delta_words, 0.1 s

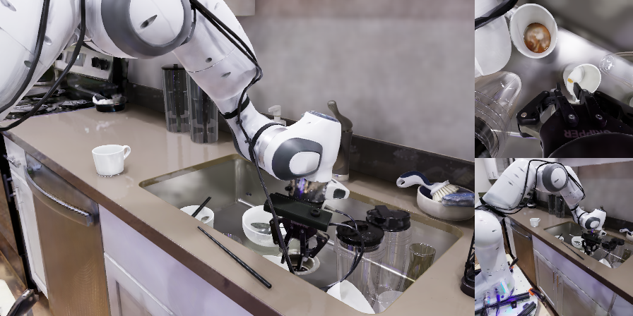R 126 531 788, -14 99 -1, -88 -12 45, 34. Camera 436, 0 34 94, 100 0 0

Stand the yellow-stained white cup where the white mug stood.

R left 9 down 31 near 5 tipaway 0 close 1
